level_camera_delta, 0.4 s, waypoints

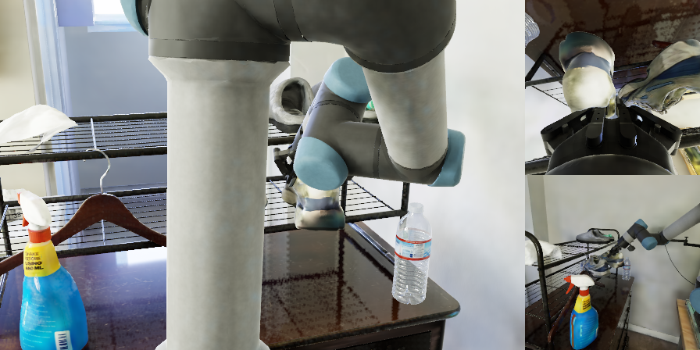R 65 348 1013, -23 74 63, -97 -14 -19, 13. Camera 588, 0 32 95, 100 0 0

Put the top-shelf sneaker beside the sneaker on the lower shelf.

R500501504500500500487
